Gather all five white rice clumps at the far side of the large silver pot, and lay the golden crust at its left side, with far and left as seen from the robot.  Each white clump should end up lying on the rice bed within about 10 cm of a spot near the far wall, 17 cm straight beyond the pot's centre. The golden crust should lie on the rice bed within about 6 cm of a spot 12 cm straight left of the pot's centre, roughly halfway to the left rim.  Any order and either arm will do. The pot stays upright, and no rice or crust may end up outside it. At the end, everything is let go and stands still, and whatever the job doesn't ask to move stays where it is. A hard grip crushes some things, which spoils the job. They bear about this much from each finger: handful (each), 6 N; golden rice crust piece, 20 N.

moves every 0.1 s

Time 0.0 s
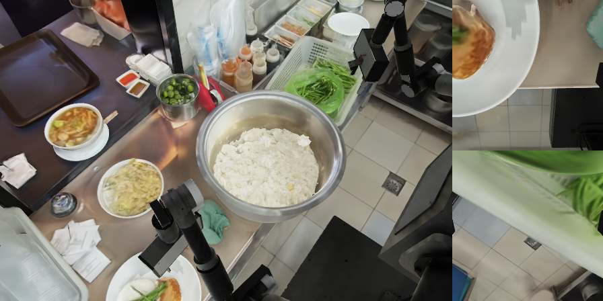C558 R612722460497600500494500600082e662722456 L469722310500600500563500577082e506720279

L506486512501499502478
R498498500 L512473522502498503478
R498498500 L513468527503499504493
L513468526503499504500
L513469526502499504500
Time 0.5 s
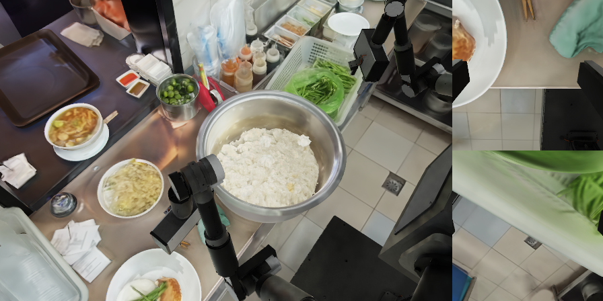C558 R612722460497600500494500600082e662722456 L475707322494600505561500579061e507712290

L513468528502499504500
L508482516
L502496504
L500502499
L500502499
L500502499
L500502498
hold
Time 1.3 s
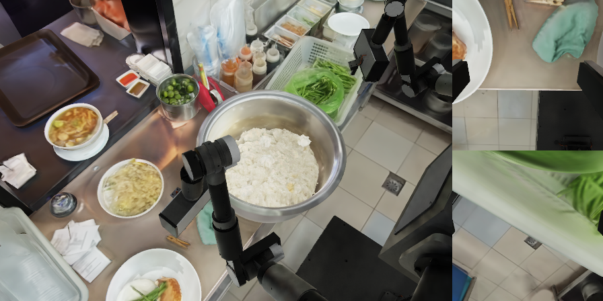C558 R612722460497600500494500600082e662722456 L478700327491599507561500579061e508707298

hold
hold
L503500513501499500500e503498505
L514499548501498502500e511492519
L530497585502498505500e520485533
L548495606504499506500e528479541
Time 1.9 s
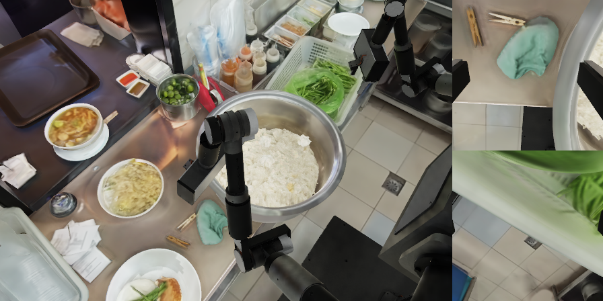C558 R612722460497600500494500600082e662722456 L486700353486599509557500582061e513703306

L559494605504499507500e531476541
L557494585504499507500e528478534
L540495552503499505500e519485521
L517498519e508494508
L503499503
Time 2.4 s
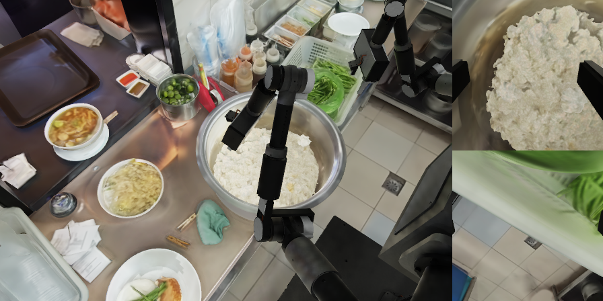C558 R612722460497600500494500600082e662722456 L506698383478596514555500583061e523696318

L500500500
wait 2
L497509505501499501500e496504496
L492532514502497503500e489514485
L488560519502495505500e482523474
L489579516502495505500e479528467
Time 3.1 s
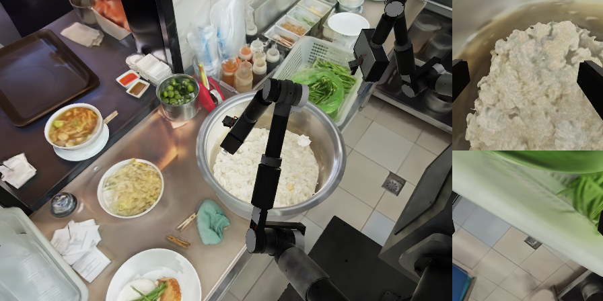C558 R612722460497600500494500600082e662722456 L502715391472594517550499586061e518701312

L493580508501496503500e482526467
L497557501e489517478
L499524498e496507491
L500505500
L500500500
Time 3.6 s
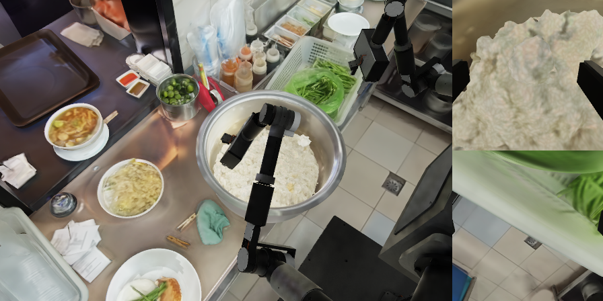C558 R612722460497600500494500600082e662722456 L501734392470594516548500588061e514708303

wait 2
L500506501
L501512502
L501514502500499501500
L500508501
L499508500e495499497
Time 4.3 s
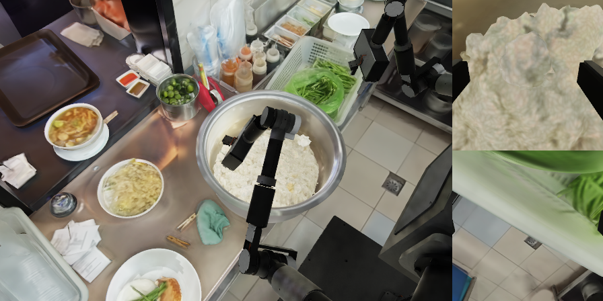C558 R612722460497600500494500600082e662722456 L502738393470594517547500588061e515710303

L498512501e495500496
L498514501
L498514501
L498513500
L499507500
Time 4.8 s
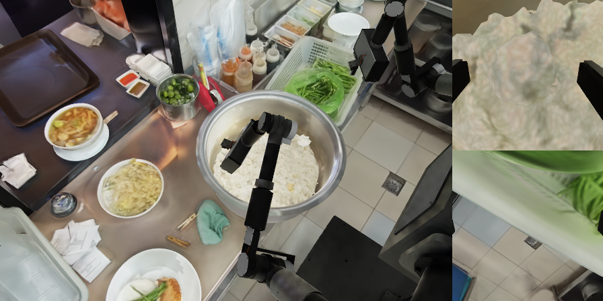C558 R612722460497600500494500600082e662722456 L500745394469594517547500588061e514711301

L500505500
L499506500
L499505500500500500489
L499504500500500500489
L500502500500500500481
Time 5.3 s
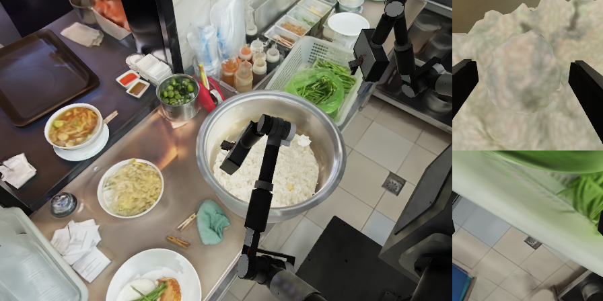C558 R612722460497600500494500600082e662722456 L500747394469594517547500588045e514712300

L500501499499500500483
L500500500500500500494
hold
hold
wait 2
L501491499
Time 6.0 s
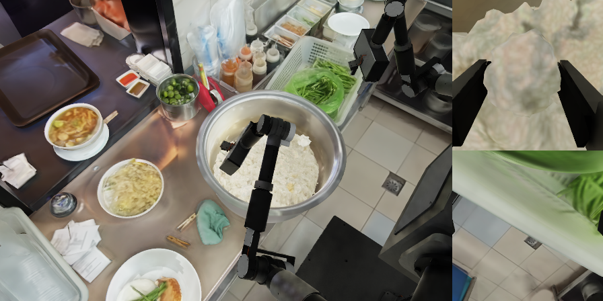C558 R612722460497600500494500600082e662722456 L500747394469594516547500588034e514711300

L503483498
L500481505502500504500
L496482511505500509500
L498490507503501506500
L501498502
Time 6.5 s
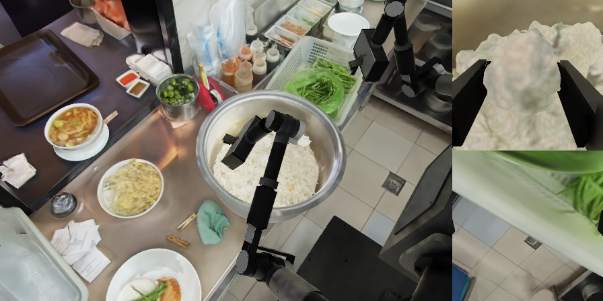C558 R612722460497600500494500600082e662722456 L500739396462590520548500588034e513709302

hold
hold
L497503508502500502500e496495501
L491509523504500506500e489486504
L489511524503500507500e488484506
L494504510501500504500e495492503
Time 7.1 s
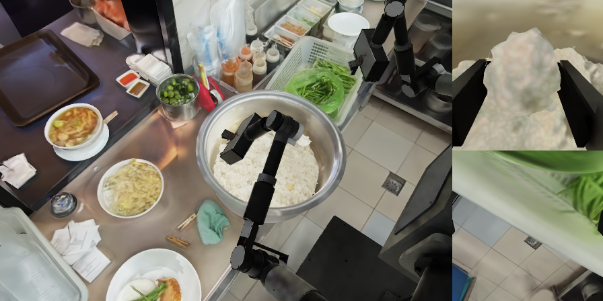C558 R612722460497600500494500600082e662722456 L497743403456587524548500588034e510705303

L498500502
hold
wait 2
L498506501
L496512502
L496513503e514513500
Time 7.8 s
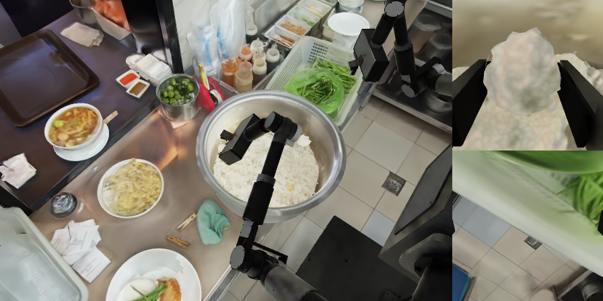C558 R612722460497600500494500600082e662722456 L495745404455586524548500588034e511706303

L498509502e517515500
L501507501
L499507501
L498506501
L499504500e510508500
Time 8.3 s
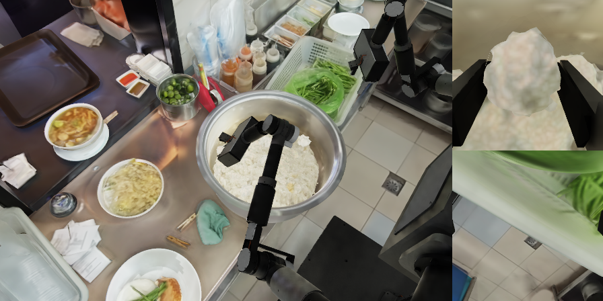C558 R612722460497600500494500600082e662722456 L495749405456586524548500588034e514709303

L500502500500500500513e509507500
L502502500500500499513
hold
hold
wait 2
L503487498
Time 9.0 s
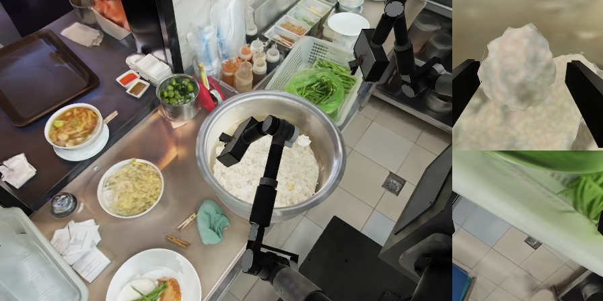C558 R612722460497600500494500600082e662722456 L495749405456587524548500588047e516711303

L506475497
L509476500499505498513
L512482503498510496513
L506489502499506497500
L501496501
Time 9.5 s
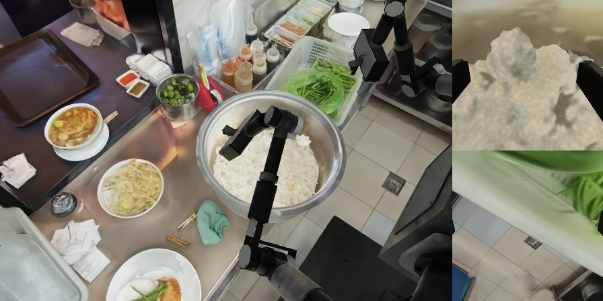C558 R612722460497600500494500600082e662722456 L499739405461588526555500584060e516708305

hold
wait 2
L536493509499508499500e508496509
L604478519498522497500e523489526
L615474516498525497500e526487528
L560484507499513499500e514492515
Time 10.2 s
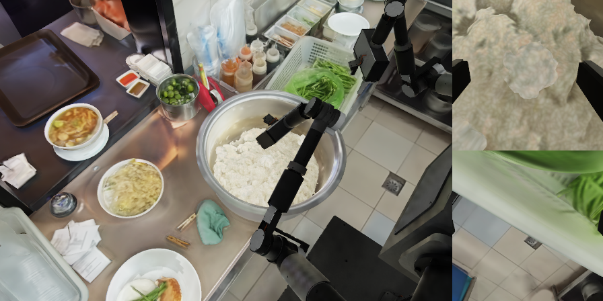C558 R612722460497600500494500600082e662722456 L533733410472591532574499567060e522705313

L511496501
hold
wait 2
L499506501
L497512501
L496514501
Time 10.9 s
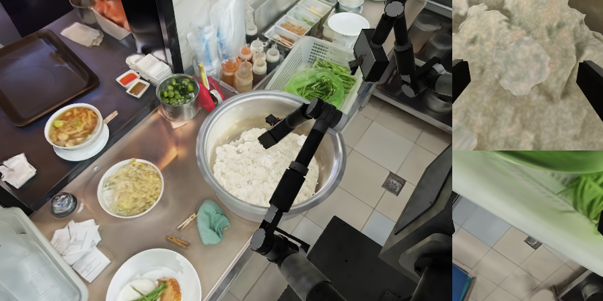C558 R612722460497600500494500600082e662722456 L533735411472591532575500567060e523705313

L496514502e508513495
L498513502e511514495
L499514501
L499513501
L499508501
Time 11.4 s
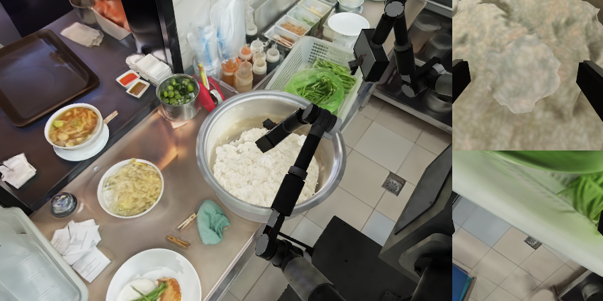C558 R612722460497600500494500600082e662722456 L532741412472591532575500567060e526709311

L499506501e508508497
L499506501e509509497
L500506500501500500490
L500505500500501500490
L499502500500500500480
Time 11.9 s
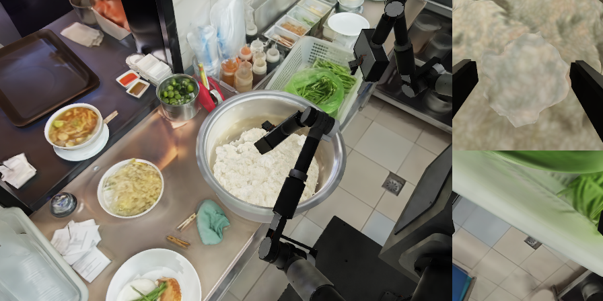C558 R612722460497600500494500600082e662722456 L531744412472590532575500566051e528712310

L500499501500500500483
L500500500500500500495
hold
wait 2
L502491499
L503483497
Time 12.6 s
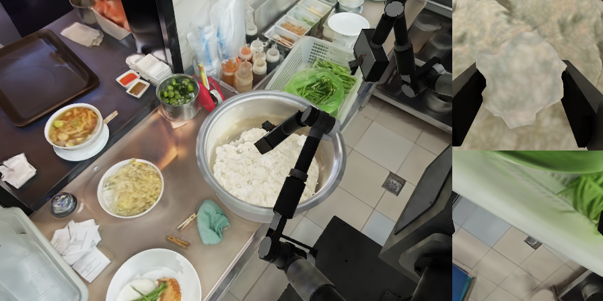C558 R612722460497600500494500600082e662722456 L531742411471590532575500566035e528711310

L496482499499499502500
L490482501497498504500e503488511
L494490502e504493507
L499497502
hold
